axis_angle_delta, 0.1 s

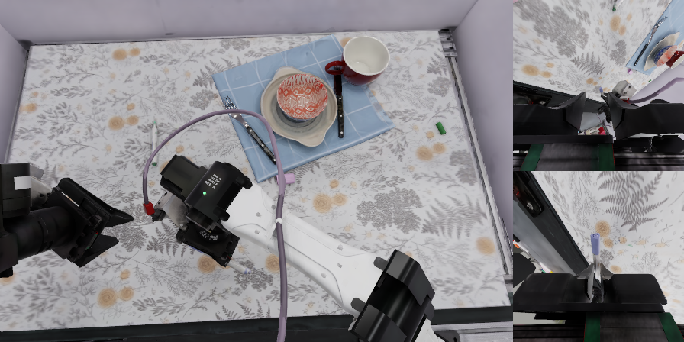R 194 62 90, -30 27 -92, 85 -37 -38, 11. L 243 231 181, 35 -24 -91, 69 -59 42, 47. Camera 146 1 746, 32 -2 -95, -4 -100 0

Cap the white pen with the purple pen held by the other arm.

right position: -0.7 -0.4 -1.7; rotation: -0.60 -0.52 0.61 9.6; gripper: 0.0
left position: 1.5 5.7 0.4; rotation: 0.90 0.06 0.42 11.2; gripper: 4.8
